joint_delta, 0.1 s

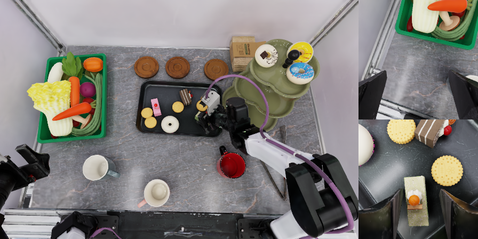R joints 20 111 53 18 -23 -18, 407 -92 26, 53 63 -57, 76 -65 -1, 57. L joints 40 42 52 -49 15 13, 195 420 222, 73 28 -62, 35 -94 0, 92. Camera 150 2 766, 31 0 -95, 2 -100 0

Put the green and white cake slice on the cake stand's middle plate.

R500497499503498497499
